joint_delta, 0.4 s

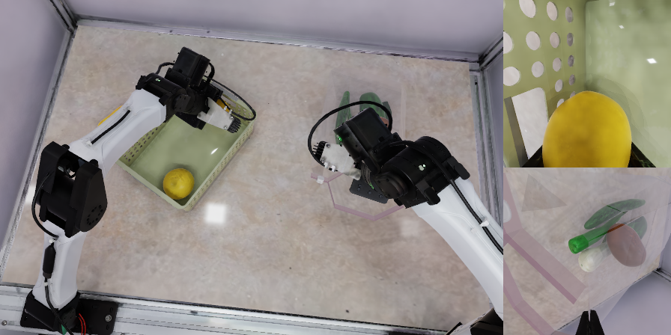R joints 41 106 111 -82 22 -37, 331 -190 227, 40 -13 -91, 88 -21 42, 1. L joints -24 135 114 -41 6 94, 512 153 51, 37 -28 -89, -78 43 -46, 58. Camera 71 20 920, 32 2 -95, 10 -100 1

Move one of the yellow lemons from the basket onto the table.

R500500500500500500499 L501507493490501500489
